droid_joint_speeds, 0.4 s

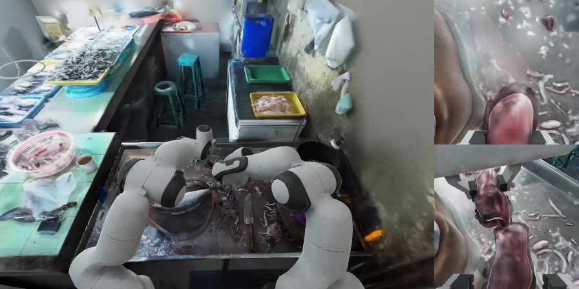R joints 5 33 23 -119 24 176 -8, 596 -28 189, 31 38 -87, 78 -63 0, 52. L joints -29 42 10 -93 -9 133 -39, 647 78 173, 0 0 -100, 93 -37 0, 30. Camera -86 -12 1129, 68 2 -73, 4 -100 1

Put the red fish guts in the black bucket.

[0.06, 0.07, -0.05, 0.08, -0.03, -0.01, 0.02, 0.30, 0.00, 0.00, 0.00, 0.00, 0.00, 0.00, 0.00, 0.63]
